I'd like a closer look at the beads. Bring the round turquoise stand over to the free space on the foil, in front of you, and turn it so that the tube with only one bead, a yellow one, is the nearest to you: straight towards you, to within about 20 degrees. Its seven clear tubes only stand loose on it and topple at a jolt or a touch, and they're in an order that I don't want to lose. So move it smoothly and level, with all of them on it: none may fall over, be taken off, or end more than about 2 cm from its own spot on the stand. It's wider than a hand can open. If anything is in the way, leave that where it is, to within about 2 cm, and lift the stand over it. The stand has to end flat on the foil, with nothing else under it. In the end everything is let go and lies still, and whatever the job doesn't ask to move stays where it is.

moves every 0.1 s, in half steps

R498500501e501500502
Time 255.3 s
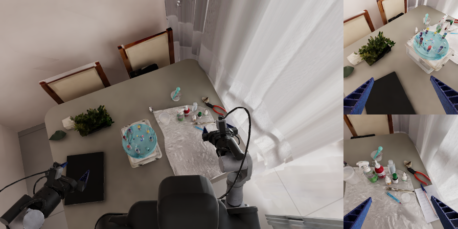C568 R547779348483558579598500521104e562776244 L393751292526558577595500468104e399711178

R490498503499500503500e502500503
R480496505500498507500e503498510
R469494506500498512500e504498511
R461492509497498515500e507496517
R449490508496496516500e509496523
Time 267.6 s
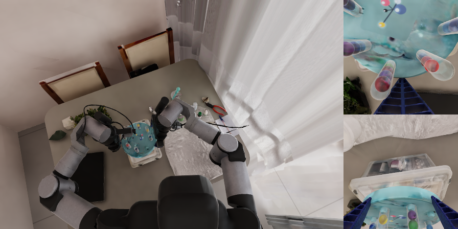C568 R468795336469595493522500402104e544723302 L427794327520598505522500402002e388727266

R480490493 L521496504501502495500
R481490490499498505500 L520496502501502495500
R481490490499498505500 L520496502501502495500
R486490487500500507500 L527496503503504494500
R492490486500502507500 L534496503503504494500
R498490485501504506500 L544496505503506494500
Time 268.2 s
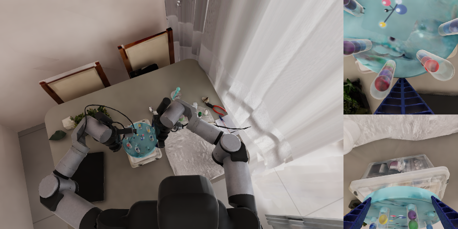C568 R470794336469595494520500402104e548724303 L429794328521598506521501402002e388727267

R503490485501504506500 L549496504504508495500
R498490485501502506500 L545496502501506495500
R498490485500502507500 L543496503501506495500
R501490486500504507500 L546494504503508494500
R503490485501504506500 L549494502504508495500
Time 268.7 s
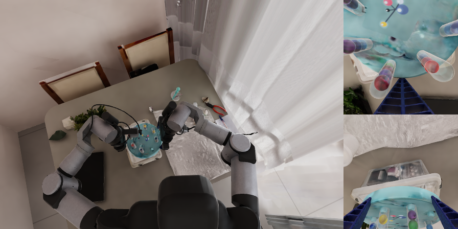C568 R476794334469595495515500401104e556725303 L435794328521598506518502402002e390728269

R501490486501504506500 L546496504504506495500
R501490486501504506500 L547496501501508495500
R503490485501504506500 L549494502501508495500
R504490484501504506500 L549494502503508494500
R505490485500504507500 L549496502503508494500
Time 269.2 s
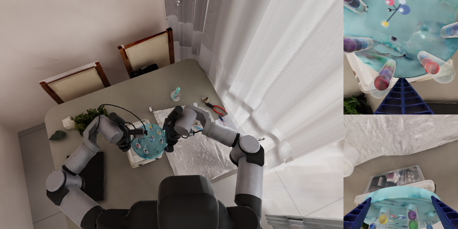C568 R483794332469595498508500400104e565725302 L441794328521598506514503401002e393729271

R498490489500502507500 L545496502501508495500
R497488488501504506500 L545494502501508495500
R501486486501506506500 L547494501503508494500
R504488486502504508500 L550496499503508494500e510498513
R505488488502504508500 L551496501503508494500e512496516
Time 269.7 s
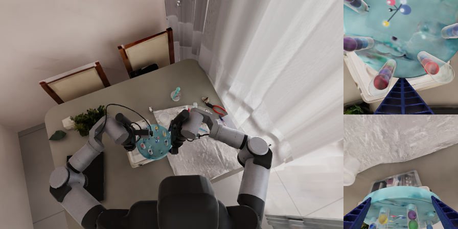C568 R490795330469595500502500400104e573725300 L448794329521597507509505401002e395730274

R498488489501504506500 L544494500501506495500
R498488489501504506500 L544494500501506495500
R503488489501504506500 L548496500503508494500
R506488490501504506500 L551496501503508494500
R506488490502504508500 L551494501501508495500
